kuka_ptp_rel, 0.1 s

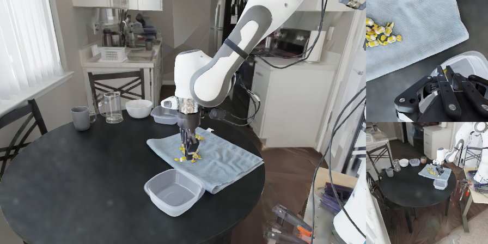R joints -33 22 31 -132 -18 147 -38, 511 -3 114, -4 1 -100, -78 63 4, 12. Camera 152 589 550, 50 -76 -41, -83 -55 2

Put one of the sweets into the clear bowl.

PTP_REL {A1 2.48, A2 -0.33, A3 -0.08, A4 -1.28, A5 -0.44, A6 0.97, A7 5.12}
GRIP(0.0)
